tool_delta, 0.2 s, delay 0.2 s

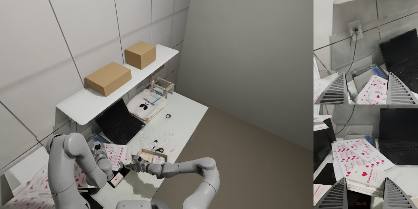R -190 1213 522, -70 56 44, 53 1 85, 89. L -417 983 530, -53 49 69, 84 20 50, 99. Camera 1311, 2 72 70, 100 -3 0

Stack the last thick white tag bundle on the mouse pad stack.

R491449500508500494480 L500500500500500500501
